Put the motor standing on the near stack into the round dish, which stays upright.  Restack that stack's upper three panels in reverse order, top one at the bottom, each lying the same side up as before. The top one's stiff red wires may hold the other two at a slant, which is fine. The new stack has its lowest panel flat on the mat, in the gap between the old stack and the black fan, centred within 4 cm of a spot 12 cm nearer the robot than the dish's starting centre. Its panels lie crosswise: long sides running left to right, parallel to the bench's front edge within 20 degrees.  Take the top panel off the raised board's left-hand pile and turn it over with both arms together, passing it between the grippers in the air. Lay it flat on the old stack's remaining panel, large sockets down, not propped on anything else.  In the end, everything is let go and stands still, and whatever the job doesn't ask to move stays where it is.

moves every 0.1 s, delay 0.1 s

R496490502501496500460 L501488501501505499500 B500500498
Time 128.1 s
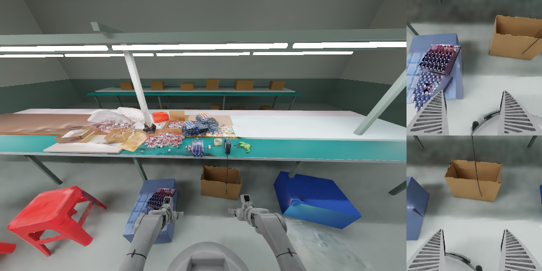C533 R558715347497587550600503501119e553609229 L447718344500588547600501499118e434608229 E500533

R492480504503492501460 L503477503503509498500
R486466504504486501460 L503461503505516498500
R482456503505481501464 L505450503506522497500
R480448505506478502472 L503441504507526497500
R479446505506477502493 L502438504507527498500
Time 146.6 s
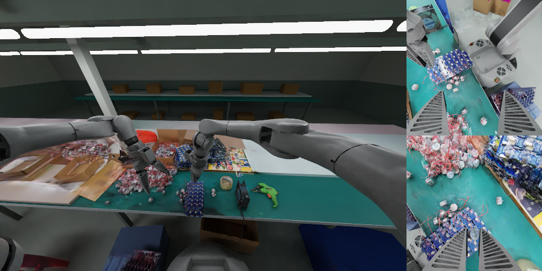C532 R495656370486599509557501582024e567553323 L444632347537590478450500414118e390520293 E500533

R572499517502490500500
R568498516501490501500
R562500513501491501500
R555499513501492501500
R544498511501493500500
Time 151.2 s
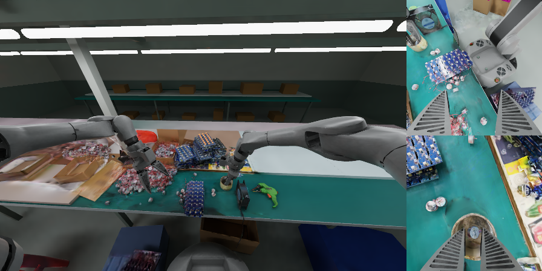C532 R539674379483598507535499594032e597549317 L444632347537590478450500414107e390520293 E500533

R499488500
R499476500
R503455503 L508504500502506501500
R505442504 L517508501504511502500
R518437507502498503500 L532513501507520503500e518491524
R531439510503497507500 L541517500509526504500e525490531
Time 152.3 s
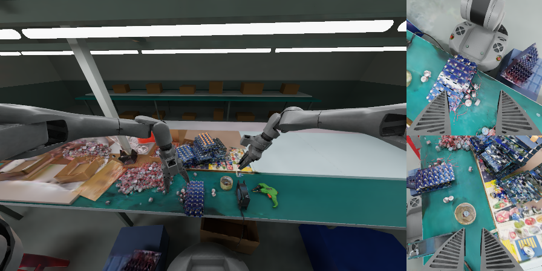C532 R562636384461592509526501597032e621536301 L472645350511598485407505464107e409518313 E500533

R536483507503497506500 L542515498507526504500e545493525
R526489505502498504500 L534510502507521504500
R519493503501499503500 L528509501506517503500
R510497501 L520508499504512502500
R505500500 L515506498503509501500
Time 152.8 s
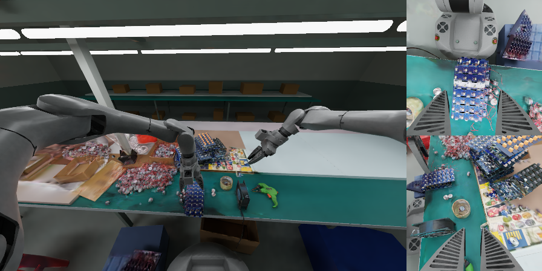C532 R573630387454588511523500597032e624536296 L487651350501600494400501496107e425517322 E500533

R502501499 L508503498501505501500e513494504
R501501498 L504501497e509494502
R501501498 L502498502
R501501498 L502499501
hold
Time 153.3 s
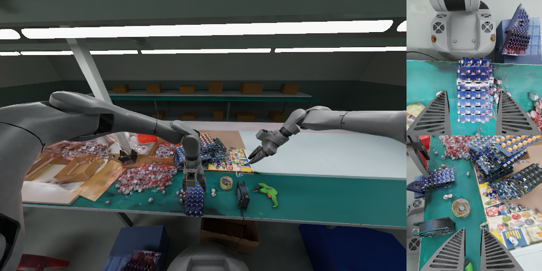C532 R574630387454588511523500597032e624537296 L488652350500600495400500501107e430517323 E500533

hold
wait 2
L501508490495501500500
L500517481490500500500
L500527478489500500500
L499531479489500500500
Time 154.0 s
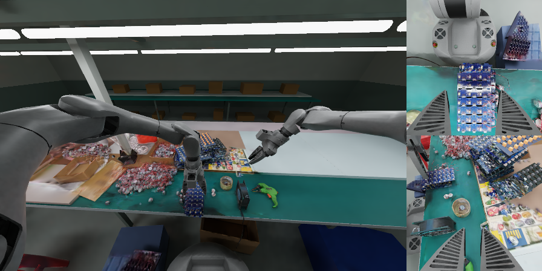C532 R574630387454588511523500597032e624537295 L489657345500599485400500501107e432521324 E500533

L499530486493500500500
L499526493e514515503
L499522497e511510502
L499518500
L498511499
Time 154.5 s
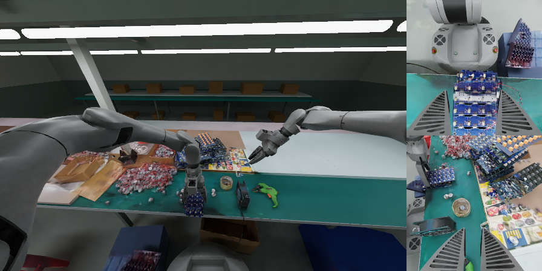C532 R574630387454588511523500597032e624537295 L490668342501598480400501500107e438528326 E500533

L498506498
L498502499
L498502499
L498502499
L498502499
L498501499
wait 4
L500500500500500500494
L500500500500500500494
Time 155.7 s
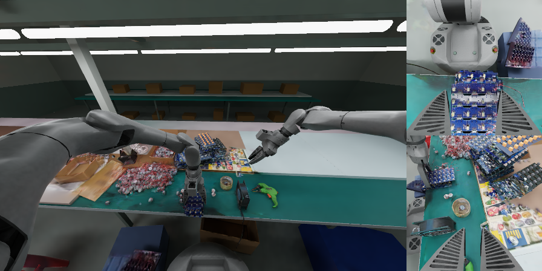C532 R574630387454588511523500597032e624537295 L489670342500598479400501501105e439530326 E500533

L500500500500500500488
L500500500500500500488
L500500500500500500488
L500500500500500500488
L500500500500500500494
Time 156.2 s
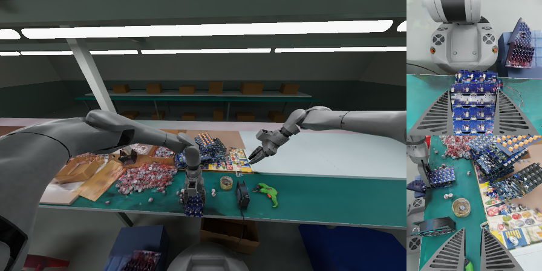C532 R574630387454588511523500597032e624537295 L489670342500598479400501501095e438529326 E500533

L500500500500500500494
L500489500500500500494
L500478500500500500504
L510468503500492500500
L520463505501483500500
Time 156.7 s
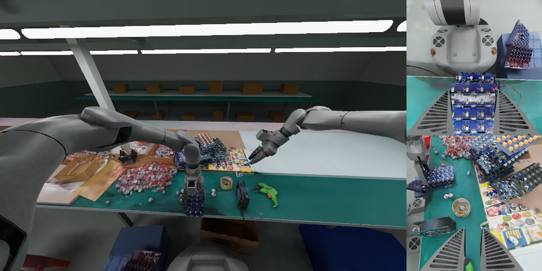C532 R574630387454588511523500597032e624537295 L491661341502598478400500494095e437526326 E500533

L530475506501474501500
L535489507501469501500
L537498505501467501500
L537501503500467500500
L537502502500467500500
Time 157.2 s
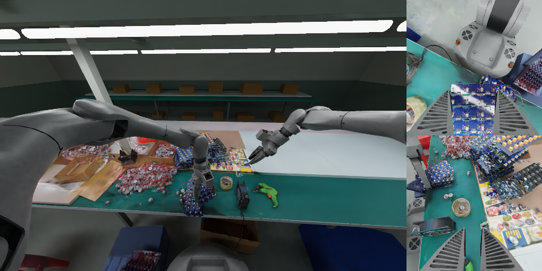C532 R574630387454588511523500597032e624537295 L509657344512598483418500443095e438523326 E500533

L537502502500467500500e513505503
L537502501500467501500e516509503
L537501502500468501500
L535503499499468501500
L533505498499469501500
